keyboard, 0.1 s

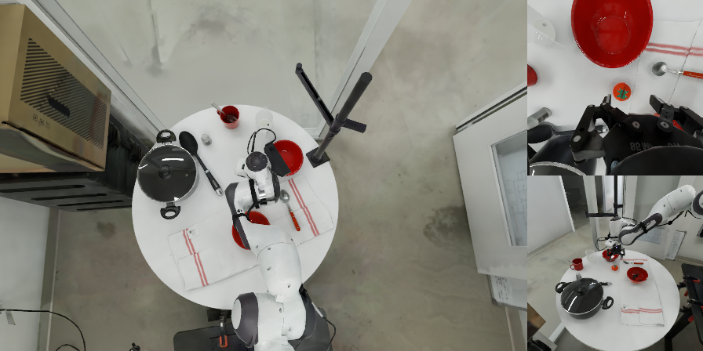R -12 1324 257, 3 100 2, 51 0 -86, 84. Camera 1424, 0 98 21, 100 0 0

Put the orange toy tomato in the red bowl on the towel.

> d1 x1
